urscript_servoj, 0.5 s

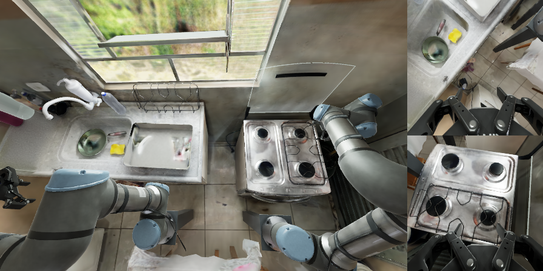R joints -110 -121 -93 -65 104 -123, 537 -568 144, -7 28 -96, 98 20 -1, 87. L joints -2 -96 -91 -83 90 138, 149 829 383, -1 0 -100, -77 -64 0, 88. Camera 145 -1 1083, 37 9 -93, 3 -100 -8
servoj([-1.9199, -2.1066, -1.6319, -1.1395, 1.8075, -2.1391]) # right
rq_move(1) # right
servoj([-0.0317, -1.6784, -1.5797, -1.4558, 1.5730, 2.4088]) # left
rq_move(0) # left

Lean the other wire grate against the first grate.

servoj([-2.1548, -2.1657, -1.6872, -1.1118, 1.9305, -2.2031]) # right
rq_move(0) # right
